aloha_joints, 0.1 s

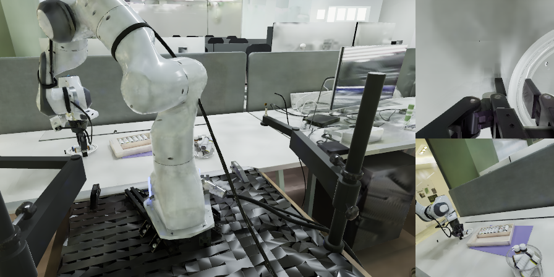R joints 44 48 -15 -102 22 147 90, 566 306 15, 0 0 -100, 97 24 0, 18. Camera -618 106 525, 88 -29 -38, -31 -95 0
[0.765, 0.838, -0.268, -1.775, 0.377, 2.566, 1.569, 0.22]

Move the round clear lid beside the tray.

[0.691, 0.761, -0.223, -1.795, 0.444, 2.528, 1.478, 0.22]
